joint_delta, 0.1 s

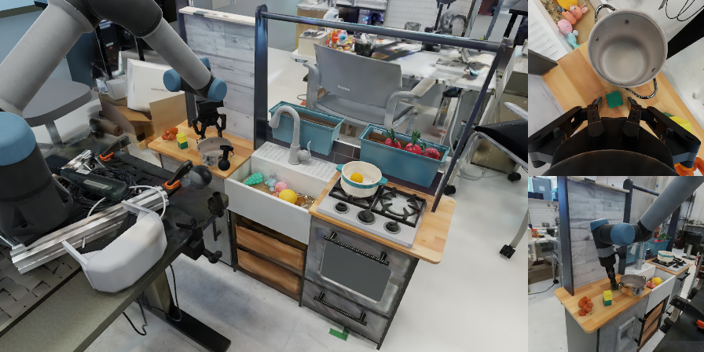R joints -182 -33 84 -132 -104 122, 666 53 35, -16 -23 -96, -84 54 1, 51. Camera -203 -747 758, 66 43 -62, 54 -84 0

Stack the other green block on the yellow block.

R498507502491499498499
